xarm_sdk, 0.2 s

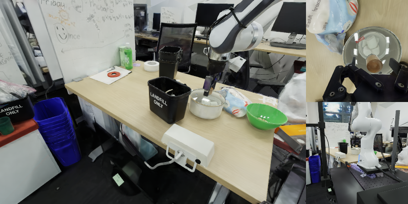R 579 -121 109, 0 0 -100, -24 97 0, 88. Camera 257 499 459, 65 -53 -54, -62 -78 2
arm.set_servo_cartesian([579.4, -121.2, 109.3, -179.9, -0.2, -165.8])
arm.set_gripper_position(845)

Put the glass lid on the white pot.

arm.set_servo_cartesian([579.0, -120.0, 165.2, -180.1, 0.1, -165.8])
arm.set_gripper_position(848)
